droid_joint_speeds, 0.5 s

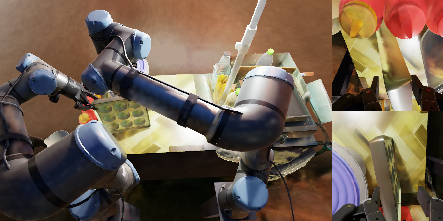R joints -30 -108 -68 -95 92 150, 415 171 333, -5 0 -100, -100 2 5, 55. L joints -54 -83 -111 -96 67 -50, 415 311 234, -3 -51 -86, 100 0 -3, 48. Camera -85 -7 984, 51 0 -86, -5 -100 -2

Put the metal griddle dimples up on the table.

[0.02, -0.10, -0.01, 0.11, 0.02, 0.00, 0.37, 0.00, 0.00, 0.00, 0.00, 0.00, 0.00, 0.45]
